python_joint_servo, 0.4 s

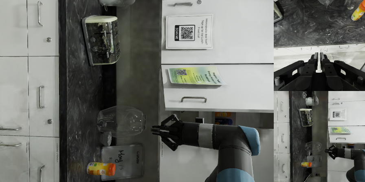R joints -183 -110 113 -111 -110 41, 414 32 419, 28 -35 -89, -74 -68 3, 7. Camera 112 557 396, 69 -72 -9, 7 -5 100
arm.servo_j([-3.188, -1.927, 1.975, -1.941, -1.916, 0.718])
arm.gripper.move(0.007)

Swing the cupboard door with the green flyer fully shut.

arm.servo_j([-2.946, -1.678, 1.895, -2.287, -2.373, 0.888])
arm.gripper.move(0.000)
